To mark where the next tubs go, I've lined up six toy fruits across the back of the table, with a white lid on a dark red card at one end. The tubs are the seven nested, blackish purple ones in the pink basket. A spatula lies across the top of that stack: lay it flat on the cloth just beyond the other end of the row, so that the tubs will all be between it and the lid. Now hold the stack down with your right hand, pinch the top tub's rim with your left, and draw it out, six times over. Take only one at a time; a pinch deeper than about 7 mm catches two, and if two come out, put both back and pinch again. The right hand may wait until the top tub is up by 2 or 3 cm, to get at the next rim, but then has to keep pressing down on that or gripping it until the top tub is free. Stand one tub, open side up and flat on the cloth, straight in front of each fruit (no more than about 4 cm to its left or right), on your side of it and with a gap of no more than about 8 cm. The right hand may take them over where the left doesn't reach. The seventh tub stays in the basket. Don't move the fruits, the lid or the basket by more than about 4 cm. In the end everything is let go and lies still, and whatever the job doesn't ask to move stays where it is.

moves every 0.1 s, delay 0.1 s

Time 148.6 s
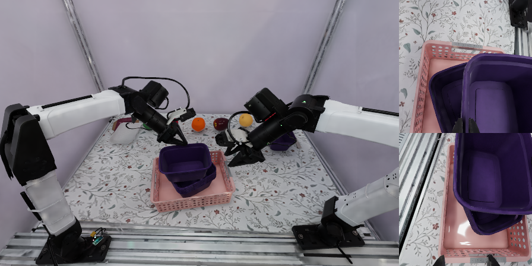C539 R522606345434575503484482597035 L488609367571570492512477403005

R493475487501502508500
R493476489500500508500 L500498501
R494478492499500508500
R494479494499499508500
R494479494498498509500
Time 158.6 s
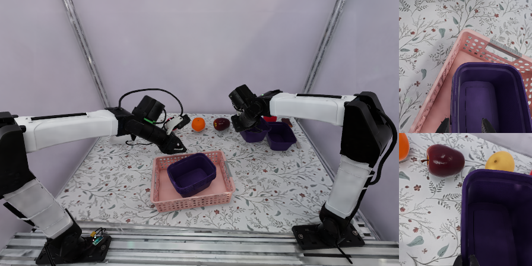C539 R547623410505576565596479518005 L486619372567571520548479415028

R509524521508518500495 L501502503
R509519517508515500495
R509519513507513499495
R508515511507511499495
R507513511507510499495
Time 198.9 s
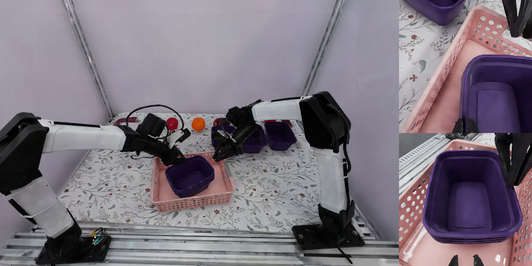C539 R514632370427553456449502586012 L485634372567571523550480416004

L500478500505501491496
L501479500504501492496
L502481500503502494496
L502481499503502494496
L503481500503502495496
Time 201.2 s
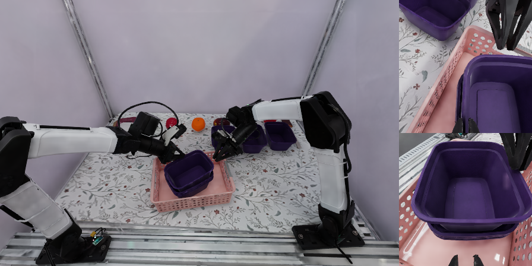C539 R515632370428553456449502586012 L485627372573563526548480414004

R475499489 L495502497
R476499489 L496499498
R483500494 L498496499
R489502497 L499494499
R492503498 L500494499
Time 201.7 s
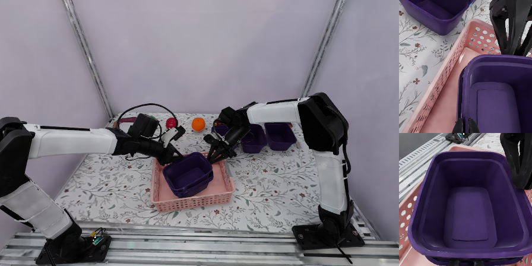C539 R507632367428554456449502586012 L483629371572564526549479415004

R494504496 L500495499
R497505497 L500494499
R499507497 L500495499
R499506497 L501496499
R500508498 L501497499
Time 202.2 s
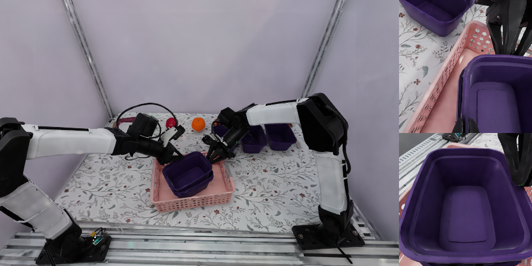C539 R507633367428554457449502586012 L483628371573563526548480415004

R500508498
R501511498
R502512498
R502511499
R501509499
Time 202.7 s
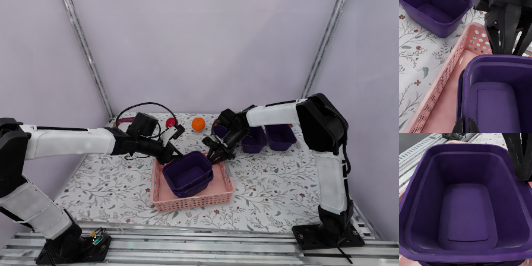C539 R507635367428554457449501586012 L483628371573563526548480415004

R500508498
R500508498
R500508498
R501509498
R500508497
R500507498
R501507498
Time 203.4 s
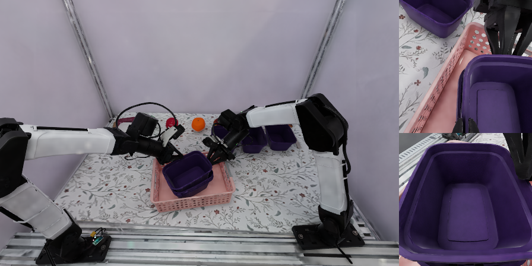C539 R507635366427554457449501586012 L483628371573563526548480415004

R501507499
R501507499
R501506499
R501506499
R502506500
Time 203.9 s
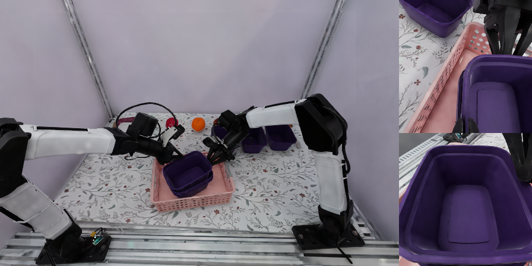C539 R506635366427552456449501586012 L483628371573563526548480415004

R502506500
R502506501
R502505500
R502505501
R502505501
R501505501
R501505501
R501504501
R501504501
R501504501
R501504501
R501504501
R501504501
R501504501
R501504501
R501504501
R501504501 L497490498499500502496
R501504501 L494481495499500503496
R501504501 L491473493498500505496
R501504501 L488470491497500506496
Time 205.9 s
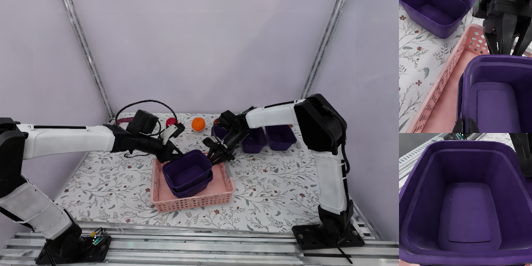C539 R506635366427551455448501586012 L483623371572564527548481415004

R501504501 L483473490496499507496
R501504501 L478479488494499509496
R501504501 L467494498493494508496
R501504501 L459503510494489507496
R501504501 L453511520494484505496
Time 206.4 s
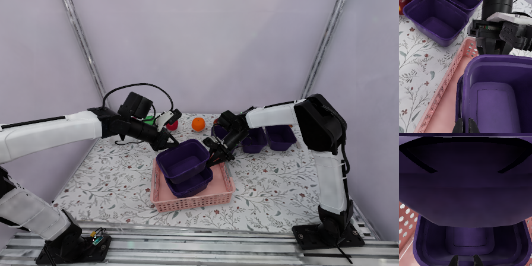C539 R506635366427551455448501586012 L477611372569567529552482417004

R501504501 L457513527495481504496
R501504501 L463512530496479503496
R501504501 L472512524496482502496
R501496501 L483512530496480501496
R501489501 L491511538496478500496
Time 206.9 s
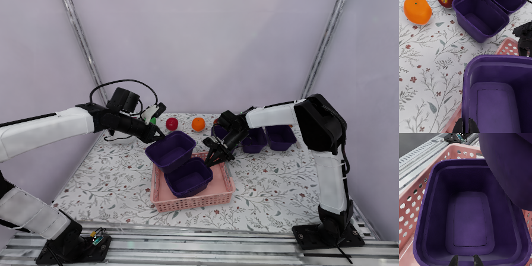C539 R506635366427551455448501586012 L465611382559569542569484430004

R501486501 L496510540497480500496
R504483503 L504510545497479500496
R506480504 L510510546498479499496
R507478504 L513508544498479499496
R509480506 L517509544499479499496
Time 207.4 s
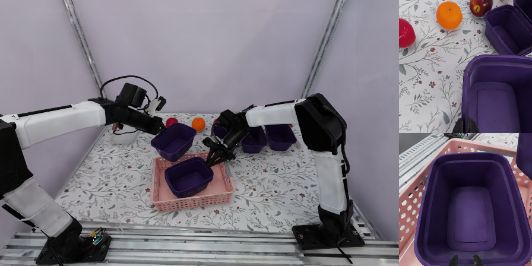C539 R508635366430555455448503586012 L466612398548570553583483447004

R510482509500500504500 L519510542499478499496
R508483510501500505500 L517509537499481499496
R506484510501500506500 L516514538499479499496
R505484510502499507500 L515518539498477500496
R502482509502499508500 L512518531498480500496
